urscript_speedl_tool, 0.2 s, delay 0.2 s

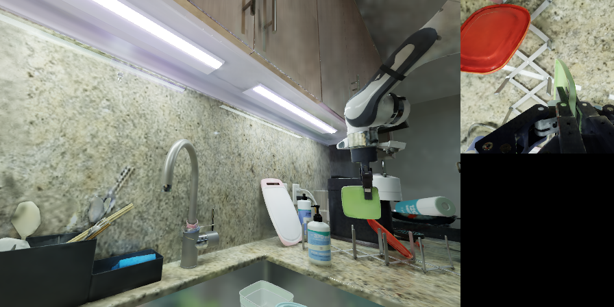R 471 12 646, 7 99 7, -56 10 -83, 5. Camera 230, -1 -18 98, 100 -4 0

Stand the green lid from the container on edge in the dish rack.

speedl(in_tool([-0.003, 0.004, 0.001, -0.01, -0.01, 0.01]), a=5)
rq_move(255)
